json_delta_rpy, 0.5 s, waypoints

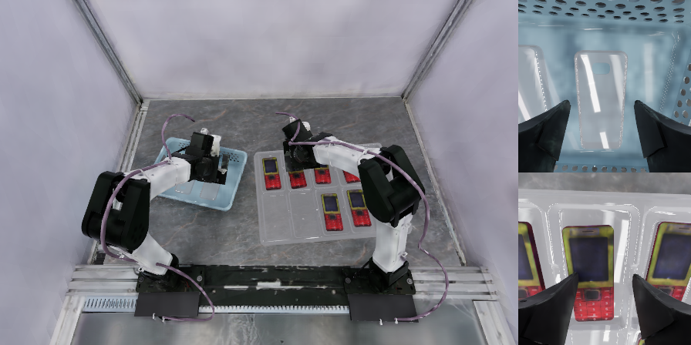R 387 -101 34, 49 0 -87, 10 -99 6, 63. L 340 214 34, 49 -9 -86, -19 -98 0, 80. Camera -111 18 857, 50 3 -87, 1 -100 -3

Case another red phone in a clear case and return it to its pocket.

{"right": {"position": {"x": 1.4, "y": 15.4, "z": -5.2}, "rotation": {"roll": 3.1, "pitch": 0.8, "yaw": 0.9}, "grip": 0.72}, "left": {"position": {"x": -0.9, "y": 0.3, "z": -9.1}, "rotation": {"roll": 0.1, "pitch": 0.8, "yaw": -0.7}, "grip": 0.91}}
